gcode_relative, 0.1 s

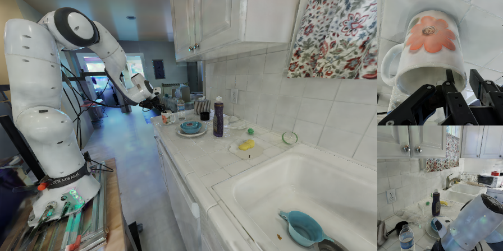R 553 371 90, 51 16 -85, -30 95 0, 27. Camera 217 -603 376, 46 80 -38, 85 -52 -7

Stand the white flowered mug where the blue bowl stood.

G91 G1 X-4.1 Y-1.2 Z6.5 A0.0 B0.0 C0.0 S67.6
